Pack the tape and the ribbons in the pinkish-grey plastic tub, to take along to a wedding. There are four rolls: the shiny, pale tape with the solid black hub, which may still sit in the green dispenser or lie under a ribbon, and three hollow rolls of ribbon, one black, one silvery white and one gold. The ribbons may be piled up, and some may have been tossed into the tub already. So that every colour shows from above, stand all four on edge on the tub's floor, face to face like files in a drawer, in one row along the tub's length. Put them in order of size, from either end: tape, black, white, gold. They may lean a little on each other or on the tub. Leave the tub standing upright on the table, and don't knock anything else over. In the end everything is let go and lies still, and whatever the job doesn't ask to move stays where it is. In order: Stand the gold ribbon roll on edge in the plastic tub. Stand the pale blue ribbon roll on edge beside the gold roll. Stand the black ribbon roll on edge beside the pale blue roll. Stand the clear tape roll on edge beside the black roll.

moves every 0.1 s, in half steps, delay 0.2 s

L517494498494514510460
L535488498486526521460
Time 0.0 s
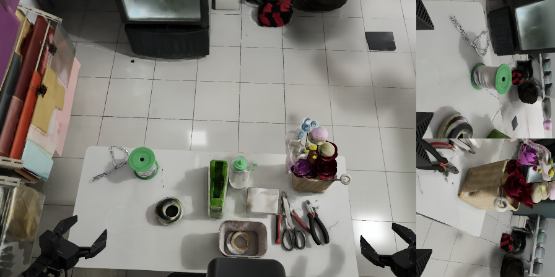C566 R623776297474559577594497534108e585751180 L398779304533557575592499460108e427760192

L556480496479542533460
L571476493474552538460e383428504
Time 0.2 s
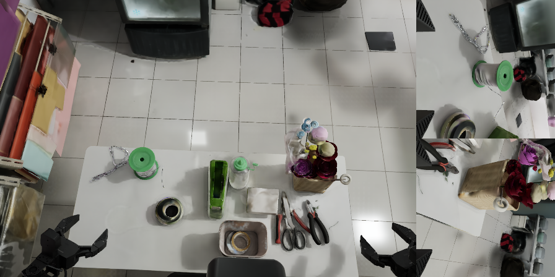C566 R623776297474559577594497534108e585751180 L401778304535563569588503453090e422757192

L577474492472556541460e368416527
L578476490470558542464
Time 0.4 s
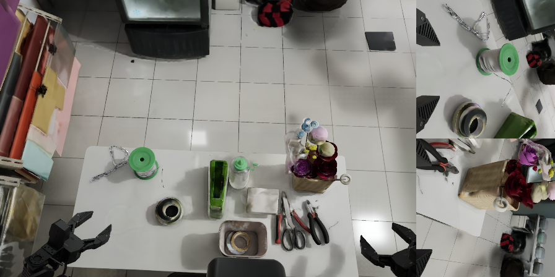C566 R623776297474559577594497534108e585751180 L408775304537574557577510437063e411750193

L580476490472560541476
L580476490474560542489
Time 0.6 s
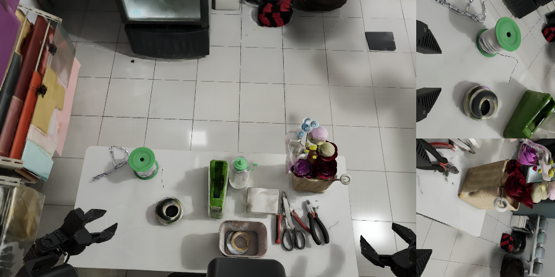C566 R623776297474559577594497534108e585751180 L415772303535584541561513422038e398741198

L587478490476562541500
L593478489479562538500
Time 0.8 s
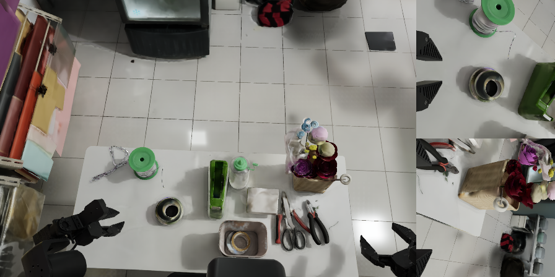C566 R623776297474559577594497534108e585751180 L423770303528592526541513410028e386731210

L597482489481564534500
L600482489484566531500e492340688
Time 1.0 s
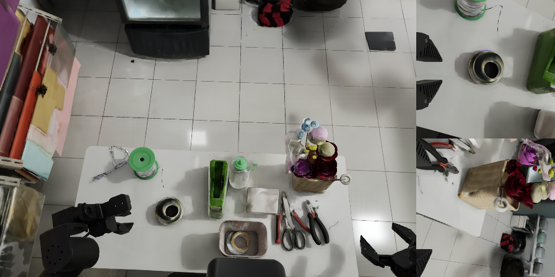C566 R623776297474559577594497534108e585751180 L433768301519597513519509402027e378719227

L603484490490564525500
L606486493494564519500
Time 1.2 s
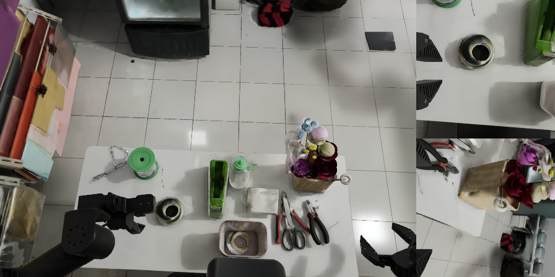C566 R623776297474559577594497534108e585751180 L444766299511599502494503400027e376704246

L615490493497566515500
L628496491498566510500e618404640
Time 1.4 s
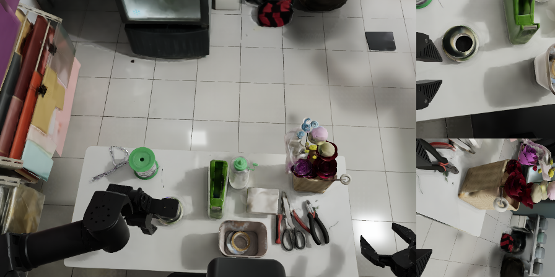C566 R623776297474559577594497534108e585751180 L455765298504600498471499404027e382689263

L633502488498560505500e629432625
L630504490500554504500
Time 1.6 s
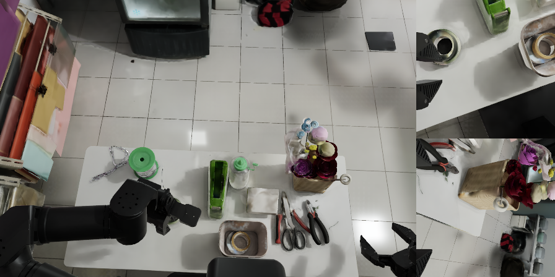C566 R623776297474559577594497534108e585751180 L469765297500600496449497414027e393679277

L634512486500548500500
L634518486501542497500
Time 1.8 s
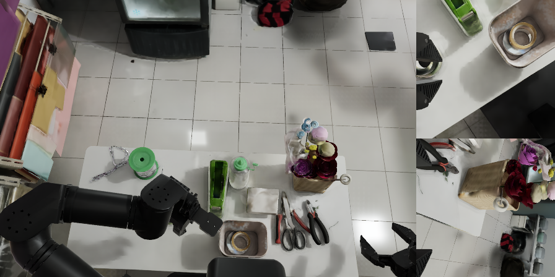C566 R623776297474559577594497534108e585751180 L482765296497600497433496426027e407673289

L630522486503536496500
L628522487504532494500
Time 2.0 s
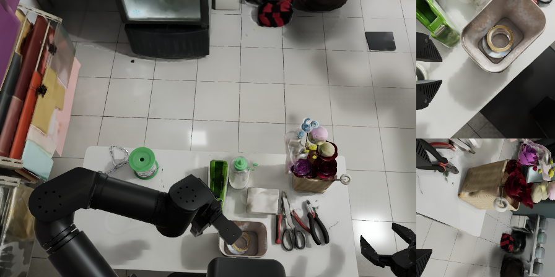C566 R623776297474559577594497534108e585751180 L495767294497600498423496437027e420672297

L602518489502524495500
L577514492500518496500
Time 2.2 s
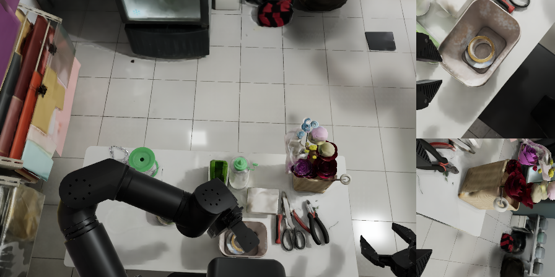C566 R623776297474559577594497534108e585751180 L508769292499600500415499447027e432673301

L542506499501508497500
L513502500
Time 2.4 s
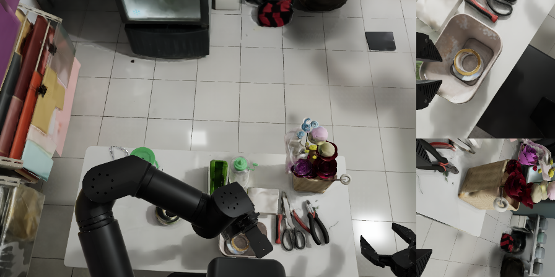C566 R623776297474559577594497534108e585751180 L516770291500600500412500453027e439674304

hold
hold
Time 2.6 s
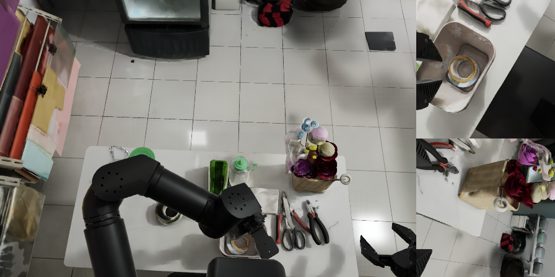C566 R623776297474559577594497534108e585751180 L518771291500600500412500453027e442675304

hold
L496524488499500503500
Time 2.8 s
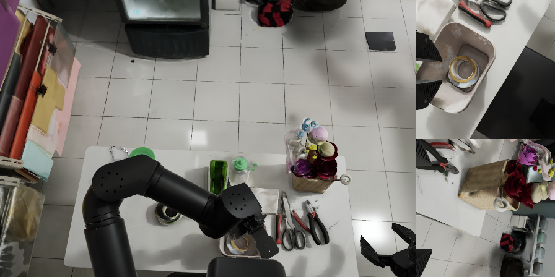C566 R623776297474559577594497534108e585751180 L518771291500600500412500453027e442675304

L490550476498502505500
L483576466495504507500
Re516476483 L482586469495502507500
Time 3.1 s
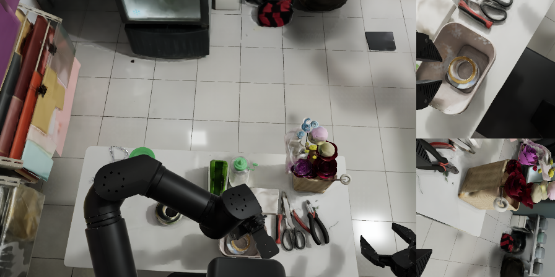C566 R623776297474559577594497534108e585751180 L517775290499600500412499453027e443677305

Re520472478 L485590479496500506500
R500504496 L489590488e514574515
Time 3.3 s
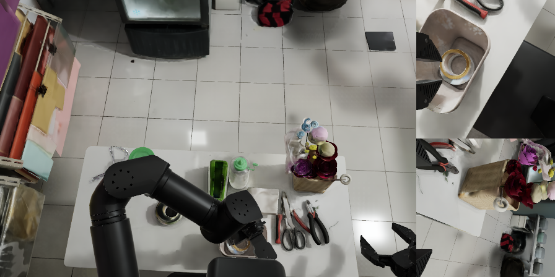C566 R623775297475558578594497533108e586750179 L516783287497600499411497454027e446681306

R484486504501488493460 L493574495e505570511
R469470509503476485460 L492562488
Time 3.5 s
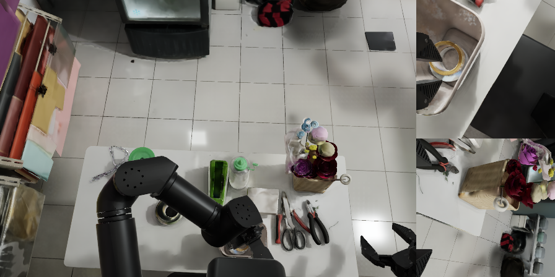C566 R623776297474559577594497534108e588748177 L515792287497600500411497455027e448688308

R447448516502460474460e564446481 L496550497
R435438517503450467460e581436488 L495546498
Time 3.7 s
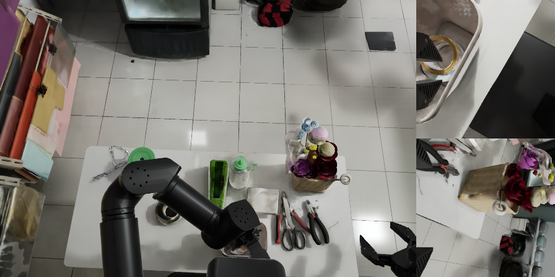C566 R620773297471559575591492541090e590746177 L515798285496600498411496454027e449693308

R427428519503442462474 L496526497
R422428519504440464484 L498508496e491526500
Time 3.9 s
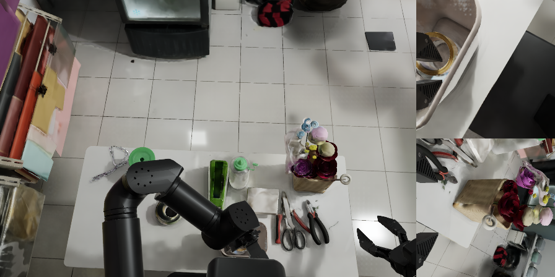C566 R614767299465562570580481556063e597742176 L514803285496600498411496454027e449696309

R418426524506438463493 L502502499500502500473e489526501
R413430524509436464500 L499502494498500501473
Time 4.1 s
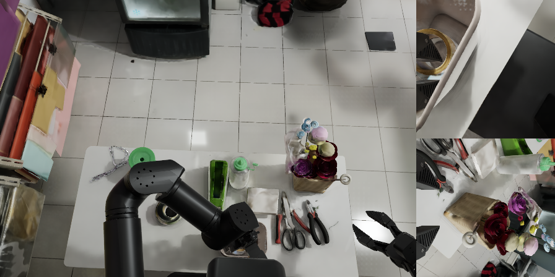C566 R606759301460567562564471572049e605737179 L514804286496600499411496454027e449698309

R404436524510434468500 L498500496500500500482
R398440525510434470500 L497502499500500500489
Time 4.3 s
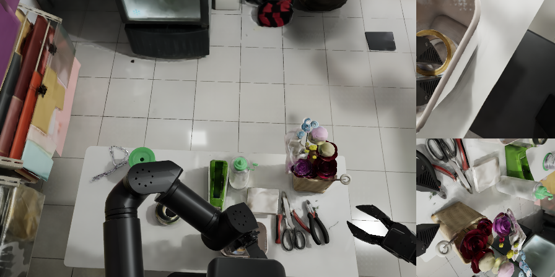C566 R598753302456571554542463583047e614734184 L514804285496600498411496454012e448700309

R390450522511432474500 L497478499500500500489
R380458521512430476500 L497454499498500501489e479492499
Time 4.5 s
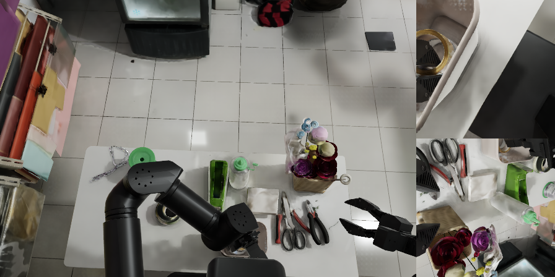C566 R589747305453575546518457589047e623730192 L514804285496600499411496454012e448699309

R377474513512430483500 L501422502e474478498
R372482509513428486500 L505406502
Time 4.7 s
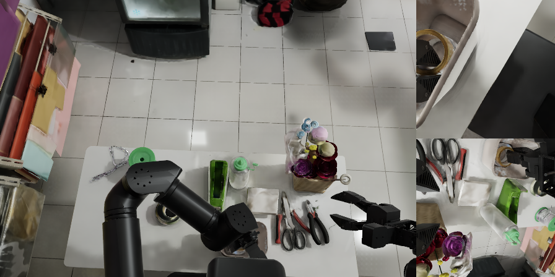C566 R579743307451578538492452587047e631724202 L513800285495600497411494454012e446698309

R374496504514428493500 L506392504
R374506495516428496500 L504386507503500496490
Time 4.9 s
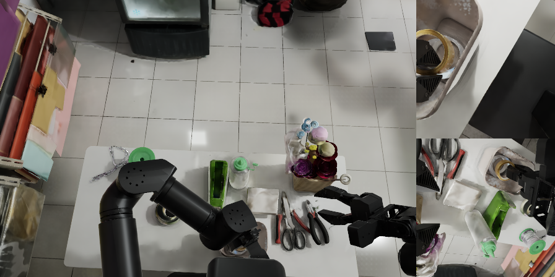C566 R567741308448580530467449579047e637718214 L514791284495600497411494454012e444695308

R376522487518430500500 L505408522498496470490
R377534479520430503500 L505432536494494445490
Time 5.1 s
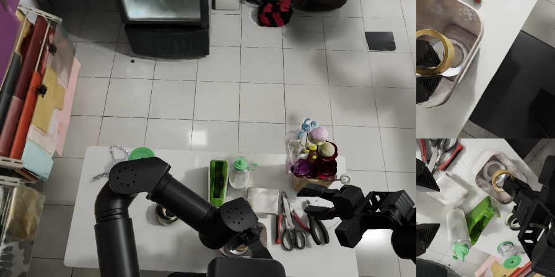C566 R555741309444580522447445564047e641709225 L514780284495600496411494454012e439690307

R388538474516436505500 L497456542489490434490
R398540471512442505500 L497470538488490432490
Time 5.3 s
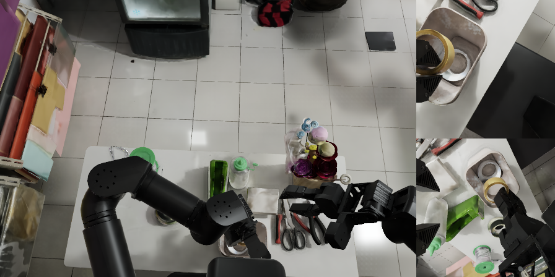C566 R543743309440578516433439543047e641699237 L515772288515599495413511452012e425691303

R419530474507454505500 L493478539486488433490
R435524475503466505500 L493480539487488435490
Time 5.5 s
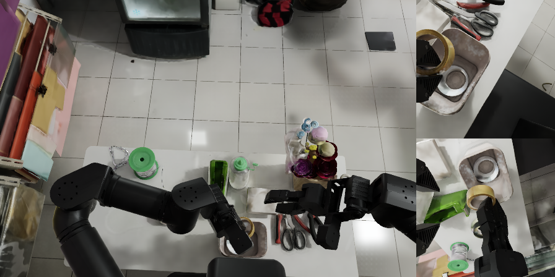C566 R534747307437577509426437523047e639690248 L515768292540591491420531449012e407697294

R460510482497482508500 L490486539489490447490
R478502482494494505500 L489494530491492460490
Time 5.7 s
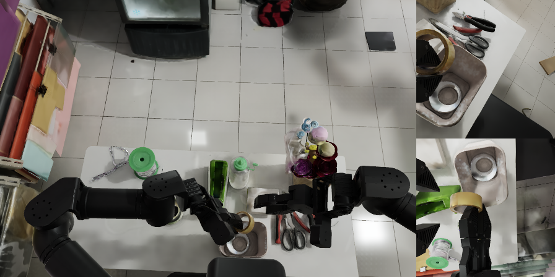C566 R529749306437577504424437511047e636685255 L516765296562577489432547445012e395704285

R485496488492500506500 L491500518494496480490
R484494486493498508500 L491510509
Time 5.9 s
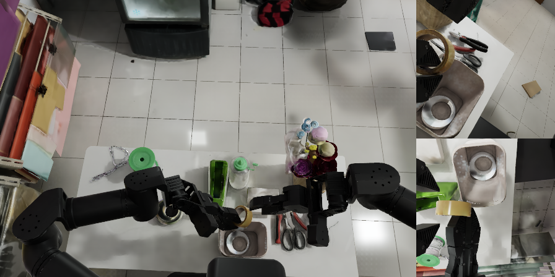C566 R528750306437577503423437510047e635683258 L516762298574566488441556441012e390707279

R482494487493498508500 L496506500
R482494487493500508500 L496506500
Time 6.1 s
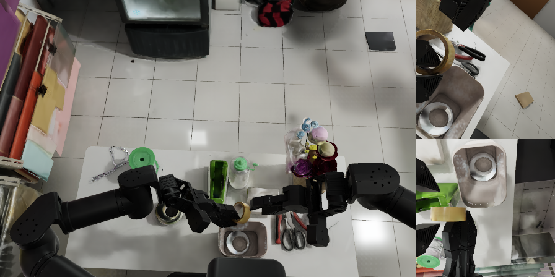C566 R528750306437577503423437510047e635683258 L515763300576564489443556440012e389708277

R488496490496500505500 L496506500
R495498494 L496506500
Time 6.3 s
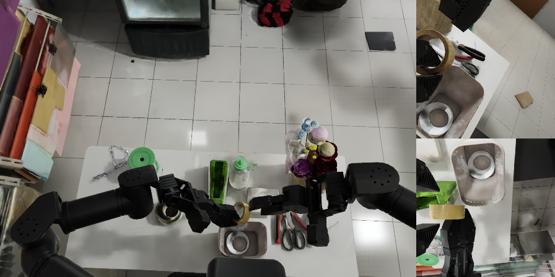C566 R527750305435576501424436510047e635683258 L515763300576564488443556440012e389708278

R496498497 L497504499
hold
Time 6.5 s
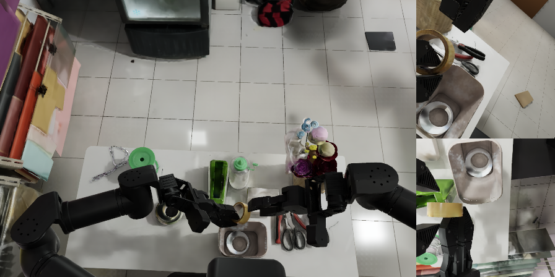C566 R526750304435576501425435511047e635683258 L515763300575565488443556440012e389708278

hold
hold
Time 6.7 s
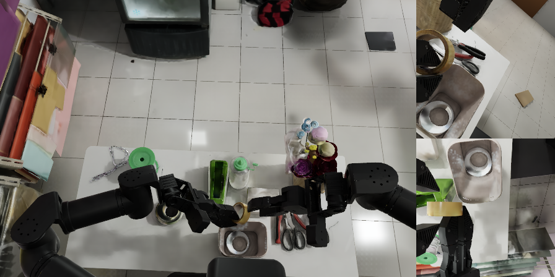C566 R526750304434575501425435511047e635684258 L515764300575565488442556440012e389709278

hold
R484514499497502499500
R470530499495504496500
R468538494495502496500
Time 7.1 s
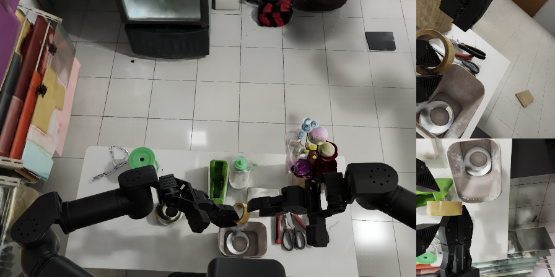C566 R525750305434575501425435512047e634683260 L514764300575565488442556440012e389709278

R470536495
R483522497499498498463
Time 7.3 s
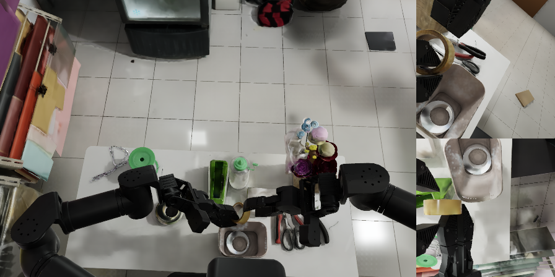C566 R521754304435576500425436514047e633682263 L514764300575565488442556440012e389709277

R494510496499498498463
R500502500502500499472
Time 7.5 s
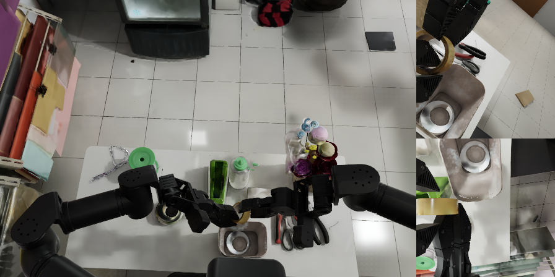C566 R519757304436577500424436514039e631682265 L514764300575565488442556440012e389709277

R498500501501502502487
R498498501501500502487 L500498500500500500520
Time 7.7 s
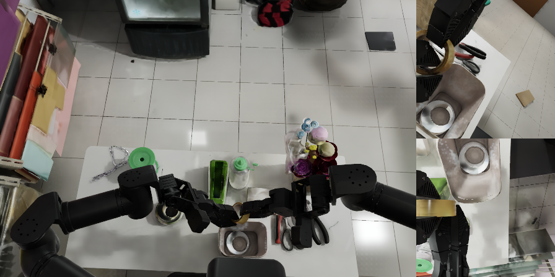C566 R519757304436577499424437514024e631682265 L514764300575565488442556440012e389709277

R500498500500500500487 L500498500500500500520
L479480504500500500517
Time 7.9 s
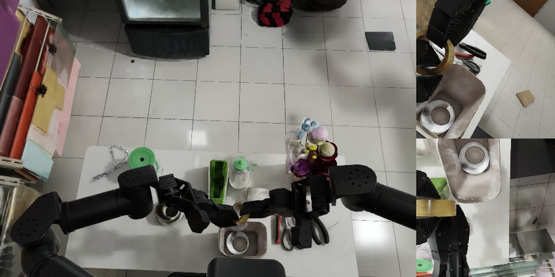C566 R519757304436577500424436514024e631682265 L514764300575565488442556440014e389709277

L457460508500500500507
R521492498499500489490 L466466504506500517500
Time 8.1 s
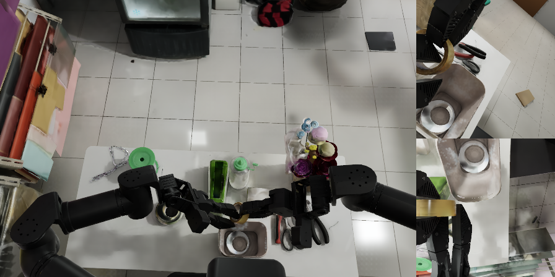C566 R519757304436577500424436514024e631682265 L513763299575565487442555440029e388708276

R540484495497498477490 L486484494514502536500
R561470492498498465490 L531510473518510554500
